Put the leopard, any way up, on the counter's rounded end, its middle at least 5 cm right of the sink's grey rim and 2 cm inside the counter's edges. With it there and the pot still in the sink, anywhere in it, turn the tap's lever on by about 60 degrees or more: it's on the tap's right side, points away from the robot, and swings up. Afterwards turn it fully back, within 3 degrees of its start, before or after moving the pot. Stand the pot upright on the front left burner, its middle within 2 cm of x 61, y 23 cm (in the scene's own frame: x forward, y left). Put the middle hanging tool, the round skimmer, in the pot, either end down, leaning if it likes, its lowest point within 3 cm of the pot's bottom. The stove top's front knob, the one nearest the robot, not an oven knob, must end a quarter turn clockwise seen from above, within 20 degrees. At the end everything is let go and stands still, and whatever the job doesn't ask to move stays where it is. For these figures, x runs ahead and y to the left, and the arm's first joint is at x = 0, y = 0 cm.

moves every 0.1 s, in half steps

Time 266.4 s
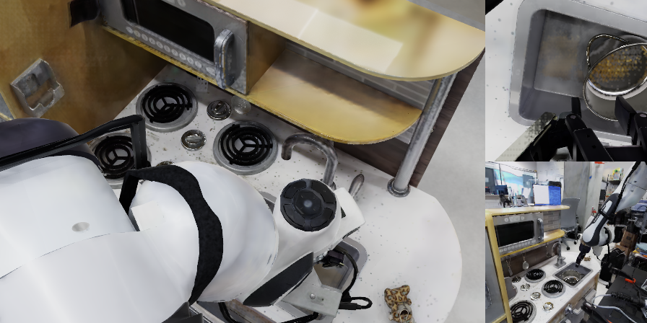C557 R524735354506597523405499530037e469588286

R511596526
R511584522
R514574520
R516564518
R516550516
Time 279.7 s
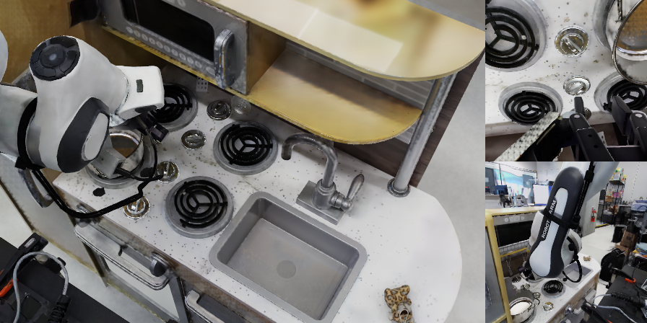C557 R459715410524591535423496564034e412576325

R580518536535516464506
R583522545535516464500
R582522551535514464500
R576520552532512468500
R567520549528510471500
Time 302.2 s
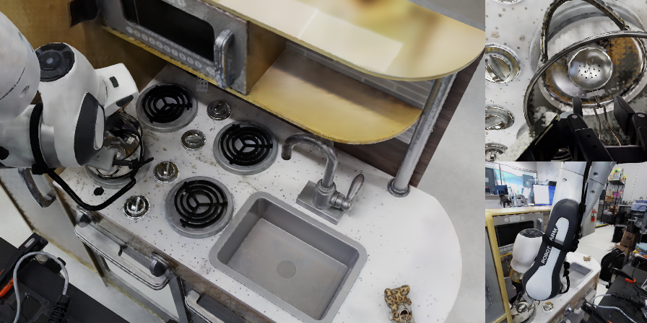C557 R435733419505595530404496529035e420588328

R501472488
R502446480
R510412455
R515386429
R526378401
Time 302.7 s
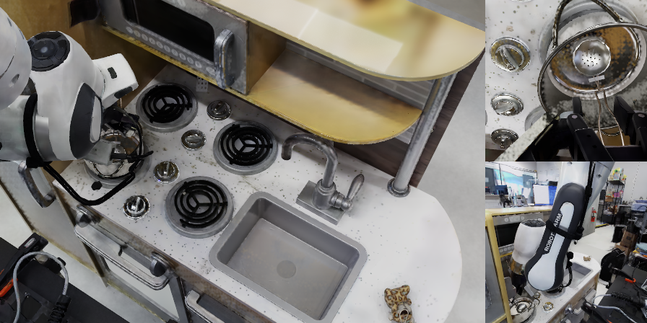C557 R437724416507595531405497530035e421580325

R535378379
R539382368
R535386365500492502500
R517416399502492502500
R500446436502490500500
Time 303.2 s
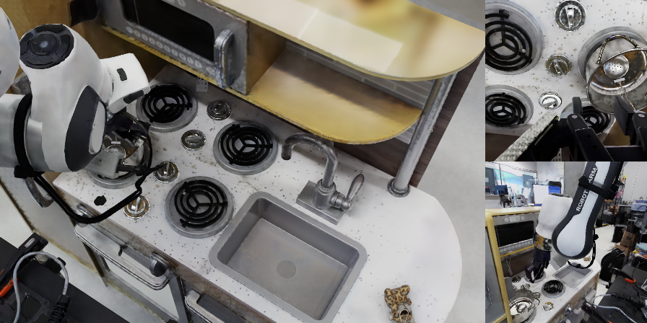C557 R446706397507596528406497533035e425561311

R486472468504490500500
R479488489504490500500
R484494498504490500500
R490494501504492500500
R496492501504494500500
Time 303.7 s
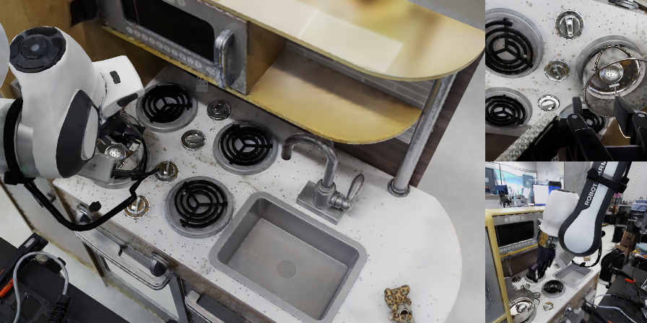C557 R444704394506596529405497530035e424558308

R500494500
R502494500
R502496500
hold
hold
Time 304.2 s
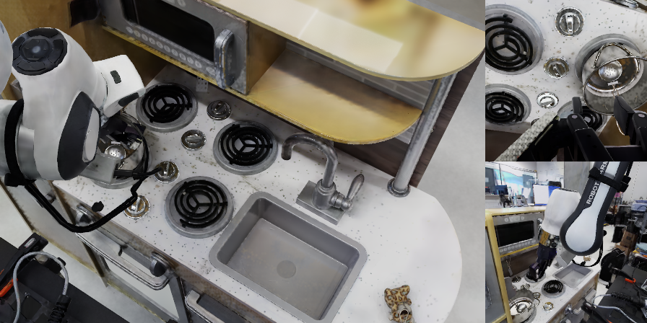C557 R444703395506595530404497529035e425557307

hold
hold
hold
hold
hold
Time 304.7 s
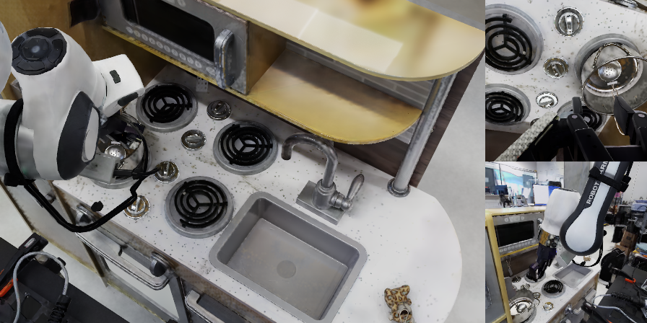C557 R444703395506595530404496529035e425557307

hold
hold
hold
hold
hold
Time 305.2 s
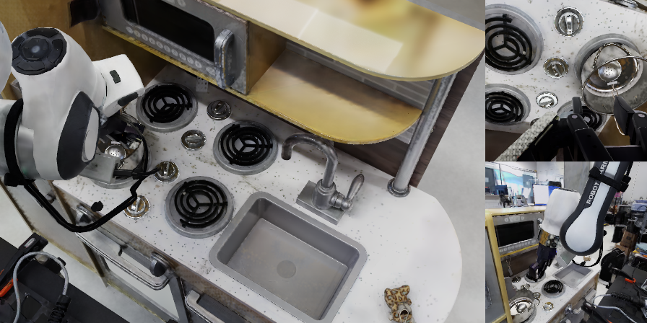C557 R444703395506595530404496529035e425557307

hold
hold
hold
hold
hold
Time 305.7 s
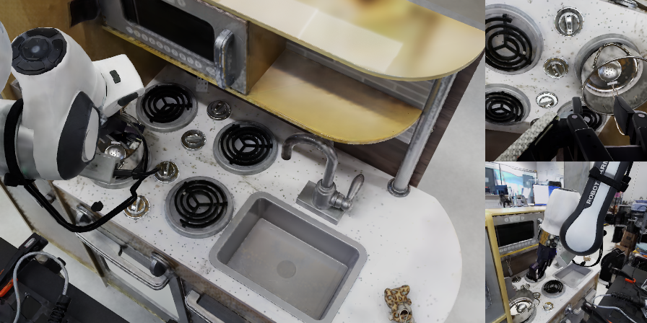C557 R444703395506595530404496529035e425557307

done
